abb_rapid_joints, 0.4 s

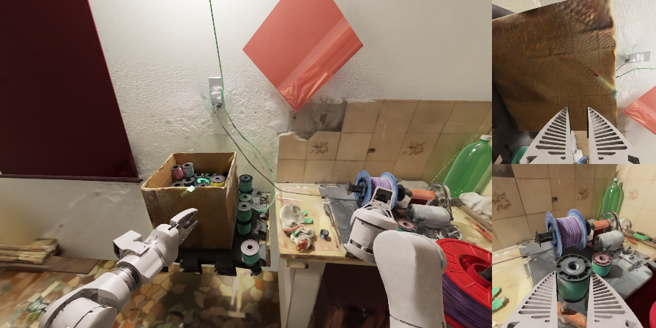R joints -78 9 2 -142 22 -66 -56, 380 -390 164, 67 -55 -49, -63 -78 1, 57. L joints 109 18 -12 -134 -109 15 16, 366 198 182, 93 -31 -18, 14 -14 98, 31. Base. Camera -118 27 614, 89 0 -45, 0 -100 0
T_ROB_R: MoveAbsJ [-78.4,8.7,2.1,-142.4,22.0,-66.4,-56.2], vmax, fine, tool0;
T_ROB_R: g_MoveTo 57.1;
T_ROB_L: MoveAbsJ [108.8,18.2,-12.2,-134.5,-108.6,15.3,15.8], vmax, fine, tool0;
T_ROB_L: g_MoveTo 31.2;
Set_base [0.0,0.0,0.0];

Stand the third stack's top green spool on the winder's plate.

T_ROB_R: MoveAbsJ [-77.0,15.2,5.5,-139.4,12.1,-62.0,-55.0], vmax, fine, tool0;
T_ROB_R: g_MoveTo 50.9;
T_ROB_L: g_MoveTo 31.6;
Set_base [0.1,-0.2,0.0];
